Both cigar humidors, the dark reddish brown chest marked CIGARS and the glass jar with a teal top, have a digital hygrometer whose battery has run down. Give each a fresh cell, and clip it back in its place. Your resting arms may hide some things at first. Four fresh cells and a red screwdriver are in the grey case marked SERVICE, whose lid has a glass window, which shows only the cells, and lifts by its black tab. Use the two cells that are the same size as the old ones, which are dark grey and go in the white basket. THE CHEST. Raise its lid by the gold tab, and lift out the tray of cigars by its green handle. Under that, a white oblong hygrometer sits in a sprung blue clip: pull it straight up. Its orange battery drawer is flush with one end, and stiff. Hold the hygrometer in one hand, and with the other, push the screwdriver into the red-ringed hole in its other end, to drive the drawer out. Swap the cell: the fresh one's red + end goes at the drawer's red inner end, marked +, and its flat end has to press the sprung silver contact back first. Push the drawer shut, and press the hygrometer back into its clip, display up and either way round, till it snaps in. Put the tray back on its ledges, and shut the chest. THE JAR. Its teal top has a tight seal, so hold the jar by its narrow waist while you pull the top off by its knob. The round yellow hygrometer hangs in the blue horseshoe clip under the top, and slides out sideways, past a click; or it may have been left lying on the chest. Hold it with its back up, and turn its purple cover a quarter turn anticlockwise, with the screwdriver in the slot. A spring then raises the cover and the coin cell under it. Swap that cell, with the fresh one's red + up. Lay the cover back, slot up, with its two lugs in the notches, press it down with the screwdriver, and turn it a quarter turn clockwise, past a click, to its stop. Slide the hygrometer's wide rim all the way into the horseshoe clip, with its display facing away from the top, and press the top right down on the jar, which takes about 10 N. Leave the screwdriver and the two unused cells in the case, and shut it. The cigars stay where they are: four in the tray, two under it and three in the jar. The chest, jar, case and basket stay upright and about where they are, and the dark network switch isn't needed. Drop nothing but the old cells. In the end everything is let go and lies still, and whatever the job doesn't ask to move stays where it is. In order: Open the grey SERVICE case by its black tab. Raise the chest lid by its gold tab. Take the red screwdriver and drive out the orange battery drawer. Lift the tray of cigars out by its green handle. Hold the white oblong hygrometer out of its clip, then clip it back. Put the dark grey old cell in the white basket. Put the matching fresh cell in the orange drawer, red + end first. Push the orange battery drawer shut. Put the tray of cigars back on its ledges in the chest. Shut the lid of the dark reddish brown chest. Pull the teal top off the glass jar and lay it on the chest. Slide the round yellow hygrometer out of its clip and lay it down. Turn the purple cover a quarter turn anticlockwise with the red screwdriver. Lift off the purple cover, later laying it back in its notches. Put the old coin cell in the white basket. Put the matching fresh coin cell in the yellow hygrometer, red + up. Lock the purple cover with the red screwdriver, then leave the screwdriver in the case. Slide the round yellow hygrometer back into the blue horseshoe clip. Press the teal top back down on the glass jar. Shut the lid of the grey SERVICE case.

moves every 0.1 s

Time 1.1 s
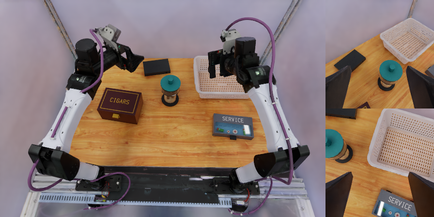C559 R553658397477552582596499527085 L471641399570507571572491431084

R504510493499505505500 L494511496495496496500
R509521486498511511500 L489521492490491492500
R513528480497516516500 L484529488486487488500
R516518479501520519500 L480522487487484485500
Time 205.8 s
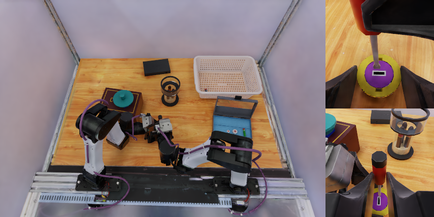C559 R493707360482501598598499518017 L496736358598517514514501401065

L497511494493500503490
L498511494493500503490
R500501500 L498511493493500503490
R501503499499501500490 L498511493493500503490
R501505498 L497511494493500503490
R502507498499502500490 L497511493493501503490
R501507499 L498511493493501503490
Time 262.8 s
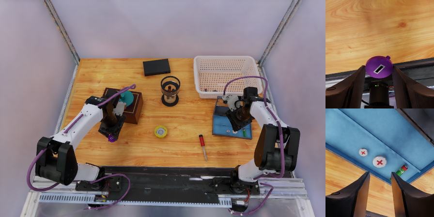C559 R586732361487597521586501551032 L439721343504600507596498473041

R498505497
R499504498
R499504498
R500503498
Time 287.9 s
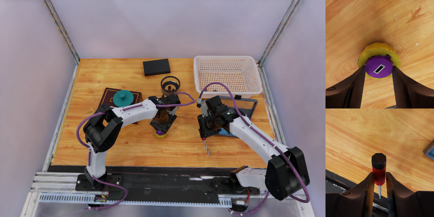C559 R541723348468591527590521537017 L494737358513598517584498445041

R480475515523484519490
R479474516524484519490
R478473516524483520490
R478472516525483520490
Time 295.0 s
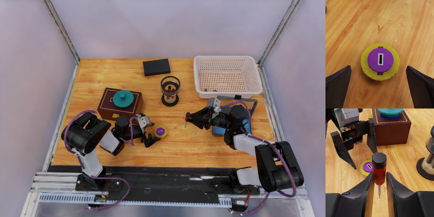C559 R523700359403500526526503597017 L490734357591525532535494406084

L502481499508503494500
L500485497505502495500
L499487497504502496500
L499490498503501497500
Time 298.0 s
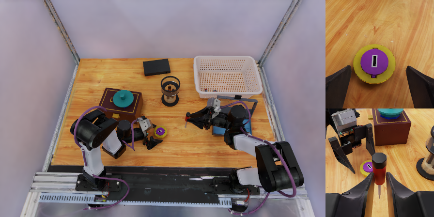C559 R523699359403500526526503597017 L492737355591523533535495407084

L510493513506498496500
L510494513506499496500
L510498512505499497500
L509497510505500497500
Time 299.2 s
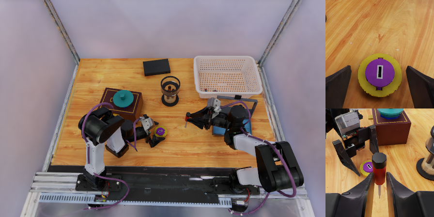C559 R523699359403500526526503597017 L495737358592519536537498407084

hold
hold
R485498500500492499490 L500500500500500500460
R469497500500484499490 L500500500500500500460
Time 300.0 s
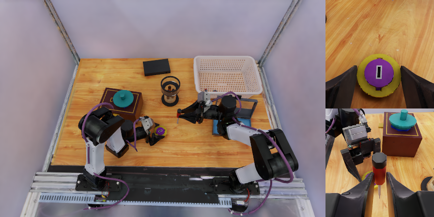C559 R511695361400500508508499600017 L495736358592519536537498407065

R464507492495479497490 L498508497497500502490
R462511489494477496490 L497511496496500503490
R469512489494481497490 L497510497496500503490
R469517489494480496490 L497510497496500503490
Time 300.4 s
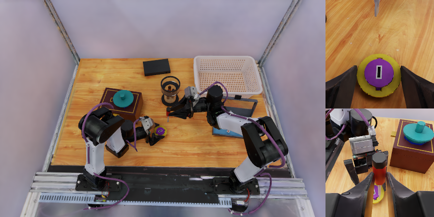C559 R501694361401501490490498599017 L495737358592519536537498407065

R474521487494480496490 L497510496496500503490
R473520489495481496490 L497510496496500503490
R476524488494483497490 L497510496496500503490
R483525486494485497490 L497510496496500503490
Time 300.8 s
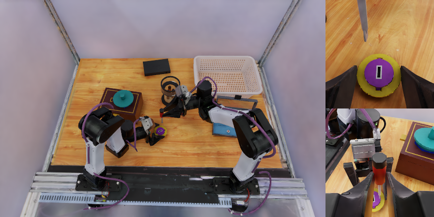C559 R494696361403503477477498597017 L495737358592519536537498407065

R487525487494487497490 L497510496496500503490
R489522488495489497490 L497510496496500503490
R492520488495491497490 L497510496496500503490
R495520488495493498490 L498510497496500503490
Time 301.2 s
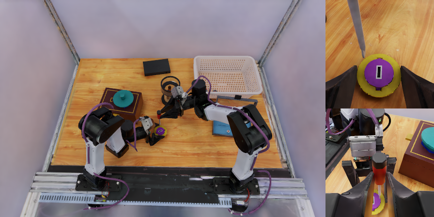C559 R491700361405503469469499595017 L495737358592519536537498407065

R496521488495494498490 L498509497496500503490
R496522488495494498490 L498509497496500502490
R496521488495494498490 L497509497497500502490
R497518488496495498490 L497508496497500502490
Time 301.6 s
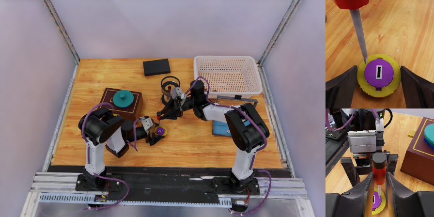C559 R491703361405504468468500595017 L495737358592519536537498407065

R497515488496495498490 L497510496496500503490
R497512488496495498490 L497510496496500503490
R497512488495495498490 L497510496496500503490
R497511488494495498490 L497509496496500502490
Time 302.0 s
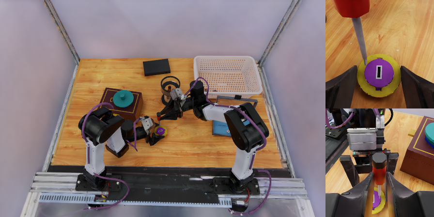C559 R491704361405504468468499595017 L495737358592519536537498407065

R497510488495495498490 L497509496497500502490
R498509490495496498490 L497509497496500502490
R499506493496497499490 L497510496496500503490
R500503497 L497510496496500503490
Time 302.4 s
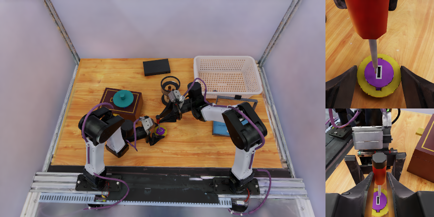C559 R490706358407504464464503593017 L495737358592519536537498407065

L498510495496500503490
L497509496496500502490
L497509497497500502490
L497509496496500502490
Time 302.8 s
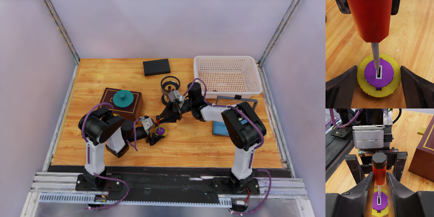C559 R490706358407504463463504593017 L495737358592519536537498407065

L498509496496500503490
L498510496496500503490
L497510496496500503490
L497508496497500502490
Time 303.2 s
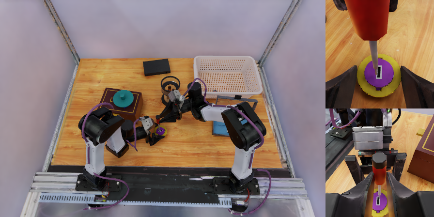C559 R490706358407503463463503593017 L495737358592519536537498407065

L497508496497500502490
R502502499 L497509496496500502490
R503503499 L497510496496500503490
R504504499 L497510496496500503490
R505505499 L497510496496500503490
R506506499 L497509496496500502490
R507506499 L497509497497500502490
R506506499 L497509496496500502490
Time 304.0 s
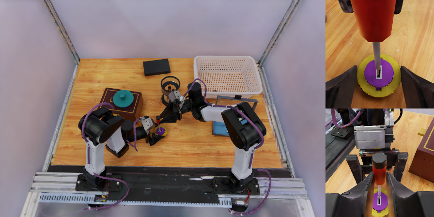C559 R490706358407503462462503593017 L495737358592519536537498407065

R505505499 L497510496496500503490
R505504500 L498509496496500503490
R505504500 L498510496496500503490
R505504500 L497509496496500502490
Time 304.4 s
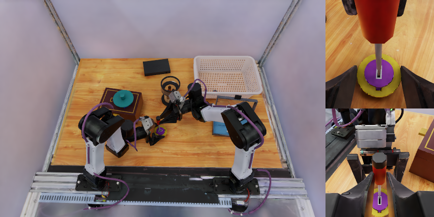C559 R490707357408503462462503592017 L495737358592519536537498407065

R505504500 L497508496497500502490
R504502501 L497509496496500502490
R502500501 L497510496496500503490
L497510496496500503490
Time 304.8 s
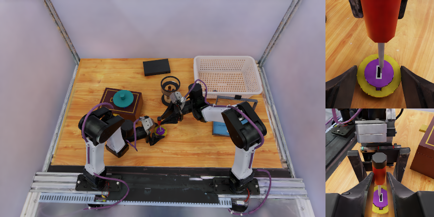C559 R491708357407504463463504593017 L495737358592519536537498407065

L497510496496500503490
R500498500 L497509496496500502490
L497509497497500502490
R500498500 L497509496497500502490
R500498500 L498510496496500503490
R500498500 L498510496496500503490
L497510496496500503490
L497509496496500502490
L497509496497500502490
L497509496497500502490
L497509496496500503490
L497509496496500503490
L497510496496500503490
L497509497497500502490
L497508497497500502490
L497509496496500502490
L498509496496500503490
L498510496496500503490
L497509496496500503490
L497508496497500502490
R500500501 L497508496497500502490
R499501501 L497509496497500502490
R499502501 L497510496496500503490
R499502502 L497510496496500503490
R499503502 L497510496496500503490
R499503503 L497509496496500502490
R499503503 L497509497497500502490
R499504504 L497509497497500502490
R498504504 L497510496496500503490
R498505504 L498510496496500503490
R498506504 L498510496496500503490
R499507504 L497509496496500502490
R499508504 L497509496497500502490
R499509503 L497509496497500502490
R499509503 L497510496496500503490
R499509503 L497510496496500503490
R499510503 L497510496496500503490
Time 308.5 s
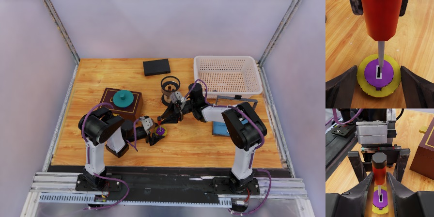C559 R491707357407503463463504593017 L495737358592519536537498407065

R499510503 L497509496496500502490
R499510503 L497509497497500502490
R499509503 L497509496497500502490
R499507502 L497510496496500503490
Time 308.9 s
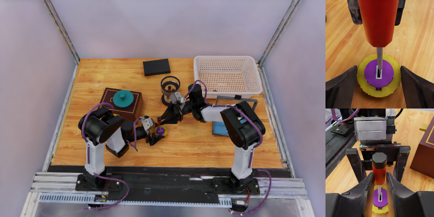C559 R491709358407503462463504593017 L495737358592519536537498407065

R500503502 L498510496496500503490
L497510496496500503490
L497509496496500502490
L497508496497500502490
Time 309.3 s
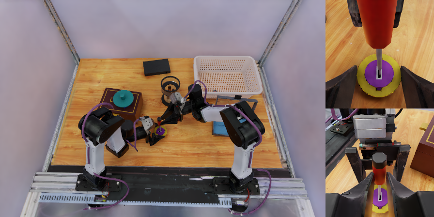C559 R491710358407503462463504593017 L495737358592519536537498407065

L497509496497500502490
L497510496496500503490
L497510496496500503490
L497510496496500503490
R499501500 L497509496496500502490
R500503500499501500490 L497509497497500502490
R500506500 L497509496497500502490
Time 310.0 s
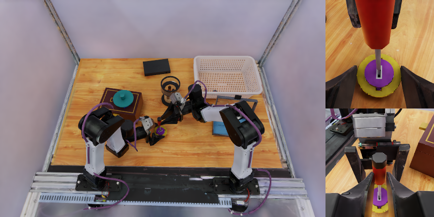C559 R491710358407503462463504593017 L495737358592519536537498407065

R501508500498502501490 L497510496496500503490
R502510499497502501490 L498510496496500503490
R502511499497502501490 L497510496496500503490
R501508499497505500490 L497509496496500502490
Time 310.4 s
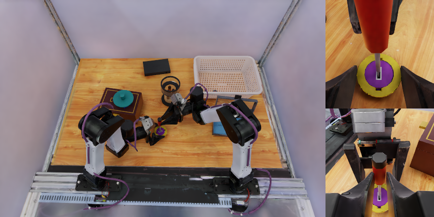C559 R491712358407501462462503593017 L495737358592519536537498407065

R501506498497508499490 L497508496497500502490
R501507498497513498490 L497509497497500502490
R500507499495517497490 L497510496496500503490
R500508500494522497490 L497509496496500503490
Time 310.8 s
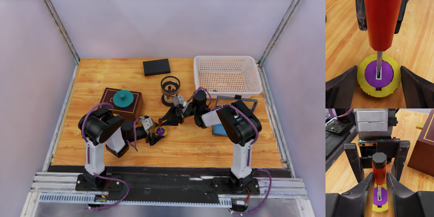C559 R492712358406501467467500594017 L495737358592519536537498407065

R499509501493526496490 L498509496496500502490
R499510501493528496490 L498508496497500502490
R499511502492530496490 L497508496497500502490
R500512502492530496490 L497509496497500502490
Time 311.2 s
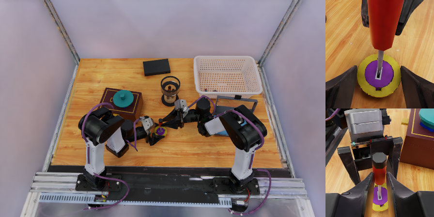C559 R492712357401501488488499599017 L495737358592519536537498407065

R500513502492530496490 L497509496496500502490
R501514502492530496490 L497509496496500502490
R501515502491530496490 L497509496496500503490
R502516503491531496490 L498509496496500503490
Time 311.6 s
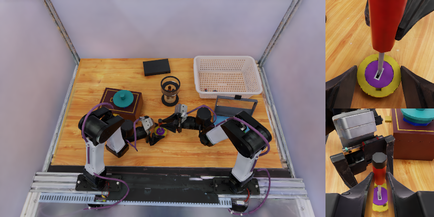C559 R492712357401501515515499599017 L495737358592519536537498407065

R503517503492531496490 L498509496497500502490
R505518503492531495490 L498508496497500502490
R506519502492531495490 L497508497497500502490
R508519502492531495490 L497509496496500502490
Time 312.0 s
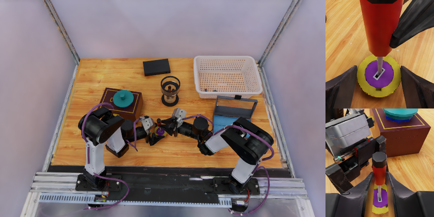C559 R491712358408501539539499592017 L495737358592519536537498407065

R509520502493531495490 L497509496496500502490
R510520502493530495490 L498509496496500502490
R511519502494530495490 L498509496496500503490
R513519501494530495490 L498509496496500503490
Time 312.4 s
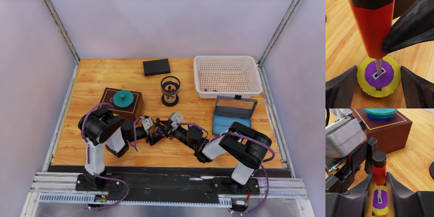C559 R490712359421502561561498579017 L495737358592519536537498407065

R513518501494530496490 L497509496497500502490
R513517501495530496490 L497508496497500502490
R512516502495530496490 L497508496497500502490
R510515502496530497490 L497509496497500502490
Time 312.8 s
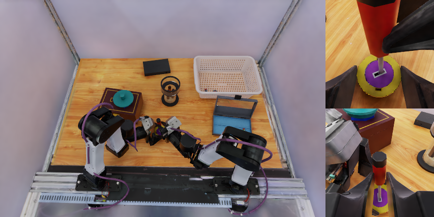C559 R491712358437502578578497563017 L495737358592519535537498407065

R510514502496530497490 L497508497497500502490
R510513502497531498490 L498508497497500502490
R511512502497531498490 L498508496497500502490
R511511501497530498490 L498508496497500502490
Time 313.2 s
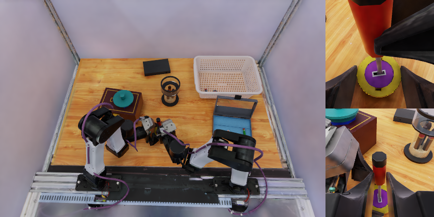C559 R490712359457501590590497543017 L495737358592519535537498407065

R511510500497530498490 L497508497497500502490
R511510499498522498490 L497508497497500502490
R510510498498515498490 L497508497497500502490
R507507498498504497490 L499508496498500503490
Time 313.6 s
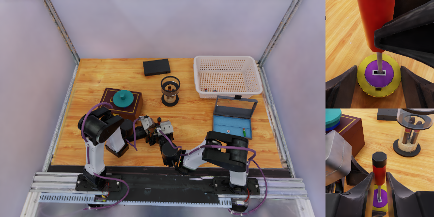C559 R492712360476501597597501524017 L495736358592519535536496407065

R505504498499498497490 L499508496498500503490
R504502499499493498490 L499508496498500503490
R503500498499490498490 L499508496498500503490
R503500497499491499490 L499508496498499502490
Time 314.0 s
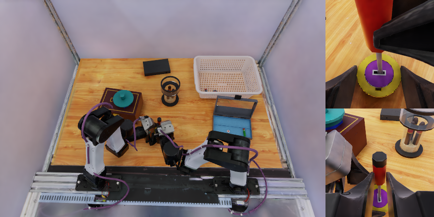C559 R492712360471501596596500529017 L495737358592519535536497407065

R503500497499494499490 L498508497498499502490
R503500497 L498508497497499502490
R504500497 L498508497497500502490
R504500497 L498508496497500502490
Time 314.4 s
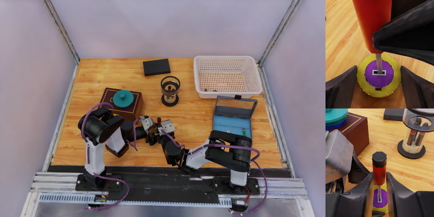C559 R491712359468501595595500532017 L495737358592519535536497407065

R504500497 L498508496497499502490
R504501498 L498508496497500502490
R504501499 L498508497497500502490
R503501500 L498508497497499502490
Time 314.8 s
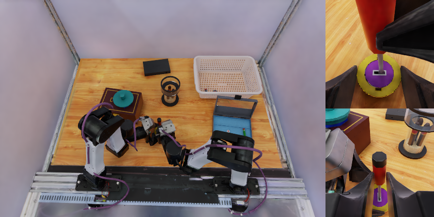C559 R492712359466502594594500534017 L495737358592519535536497407065

R503501499 L498508497497499502490
R502501500 L498508497497499502490
R502501500 L497508498497499502490
L497508498498499502490
L497508498498499502490
L497508498498499502490
L497508498497499502490
L497508498497499502490
L497508498497499502490
R502504500500507498490 L497508498497499502490
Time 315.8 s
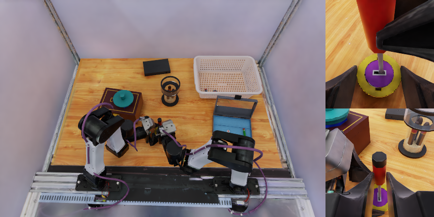C559 R492712359466502594594500534017 L495737358592519534536497407065

R502507501500511497490 L497508498497499502490
R502507502500512496490 L497508498497499502490
R501508502500515496490 L497508498497499502490
R501509502500517495490 L497508498497499502490
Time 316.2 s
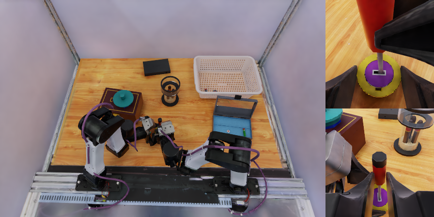C559 R492712359476502597597501524017 L495737358592519534535497406065

R501508502500520496490 L497508498497499502490
R500507502500521495490 L497508498498499502490
R498507502500516494490 L497508499498498503490
R496506503499510493490 L498508499498498503490
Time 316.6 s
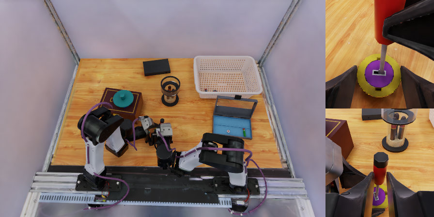C559 R495712358494501600600504506018 L495736358593518533534496406065

R492504504499498494490 L499508498498497503490
R490502504500489495490 L499508498499497503490
R489500504500482495490 L499508498499497503490
R490499504500478496490 L499508499499497503490
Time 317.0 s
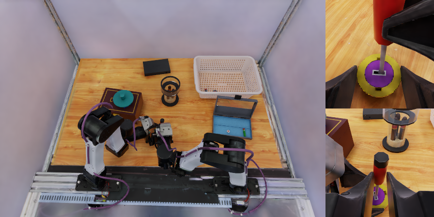C559 R494712358488501599599501512018 L495736358592519534535497406065

R491500503500482498490 L498508498498498503490
R490500502500487499490 L497508498497498502490
R490500502501492499490 L497508498497499502490
R491500501501494499490 L497508498497499502490
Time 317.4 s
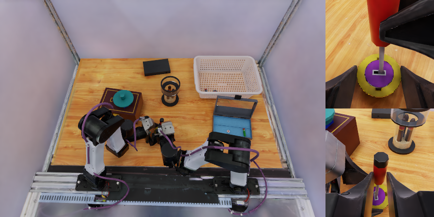C559 R494712359480502598598500520018 L495737358592519534535497406065

R492500501501495500490 L497508498497499502490
R493500501500495500490 L497508498497499502490
R494500501500496501490 L497508498497499502490
R495500501500497501490 L497508498497499502490
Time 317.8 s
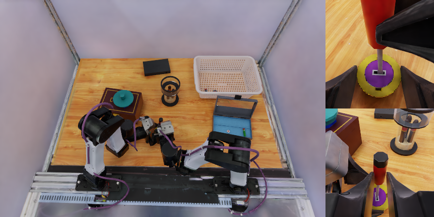C559 R493712359477502597597499523018 L495737358592519534535497406065

R496500500 L497508498497499502490
R497500500 L497508498497499502490
R498500499 L497508498498499502490
L497508498498499502490
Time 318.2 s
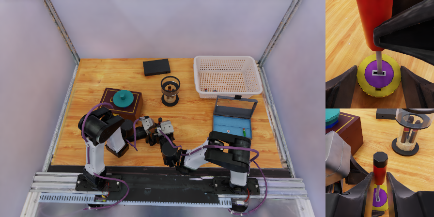C559 R492712359476502597597499524018 L495737358592519534535497406065

L497508498497499502490
R499497500500499501490 L497508498497499502490
R499495500500497500490 L497508498497499502490
R499492500500496500490 L497501498498499502490
R500490500500495500490 L498493499
R501488499500495500490 L498487499498499501490
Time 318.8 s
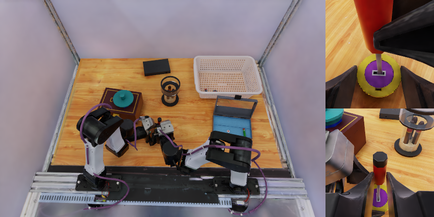C559 R492712359471503596596499529018 L495736358592521534536496407065

R501486500500496501490 L499481499500500500490
R506479501500496501490 L502476499500500498490
R509472502501495502490 L504471499501501495490
R515469503500495500490 L507468497498501492490
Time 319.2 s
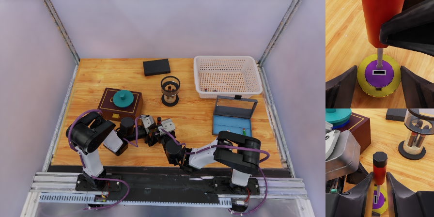C559 R492708359465503594594499535018 L493736356590528533537490408065

R517469504499494499490 L510465495494501489490
R519478504495492494490 L512462492489501486490
R523488504492490489490 L515459491486502484490
R528499504488489484490 L516455493484502482490
